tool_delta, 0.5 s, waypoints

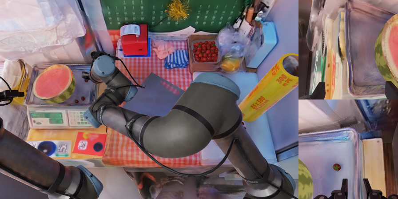R -259 943 554, -32 88 35, 94 33 2, 26. L -613 939 461, 38 82 43, 90 -43 1, 88. Camera 955, 0 90 43, 100 0 0

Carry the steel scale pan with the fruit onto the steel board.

R497499513501501500499 L498500519500494499458
